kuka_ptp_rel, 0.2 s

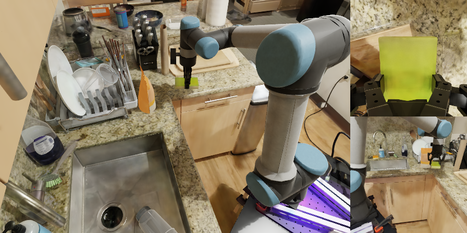R joints -204 -74 98 -114 -90 -63, 582 -112 106, 0 1 -100, 63 -77 0, 56. Camera 109 562 754, 42 -53 -74, -78 -63 0

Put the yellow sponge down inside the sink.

PTP_REL {A1 3.33, A2 -4.45, A3 5.90, A4 -1.24, A5 -0.06, A6 -0.90}
GRIP(15.5)
